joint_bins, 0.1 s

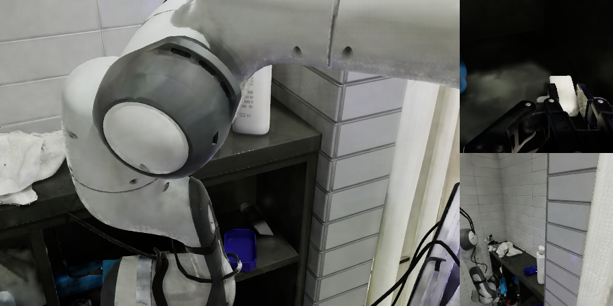R joints 15 87 -10 -88 -108 126 -1, 552 -147 16, 51 -76 -41, -83 -56 0, 26. Camera 73 412 738, 43 -75 -51, -87 -50 0

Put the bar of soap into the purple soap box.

133 122 129 117 130 125 132 0
